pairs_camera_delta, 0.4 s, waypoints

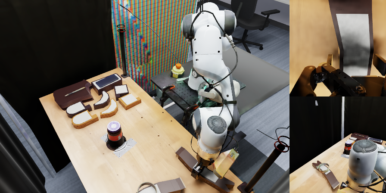R 259 349 988, 1 74 68, -70 49 -53, 79. Camera 940, 0 -73 -68

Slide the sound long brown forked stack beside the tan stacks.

position x=+0 y=+0 z=+1 rotation rx=+0.2 ry=+0.4 rz=-0.3 grip=-40
